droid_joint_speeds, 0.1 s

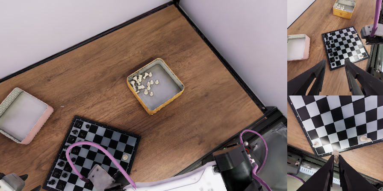R joints 75 118 97 -63 6 50, 128 97 84, 13 7 -99, 42 -91 -1, 9. L joints 18 78 69 -76 42 81, 258 272 204, 27 -61 -75, -91 -42 1, 43. Camera 152 -9 750, 29 -19 -94, -52 -86 2

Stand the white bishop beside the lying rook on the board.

[0.00, 0.02, -0.12, 0.13, 0.00, 0.00, 1.00, 0.00, 0.00, 0.00, 0.00, 0.00, 0.00, 0.49]
